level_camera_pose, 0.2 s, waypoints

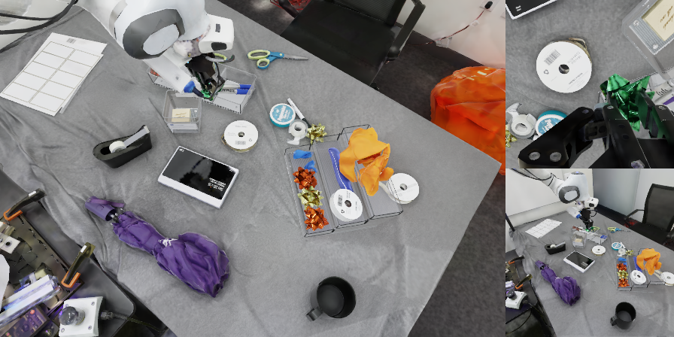R -113 655 561, 7 99 9, -69 -1 72, 24. Camera 831, 0 89 45, 100 0 0
R472664390507599509431499572024

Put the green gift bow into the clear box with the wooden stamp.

R454664392507599507430500571000
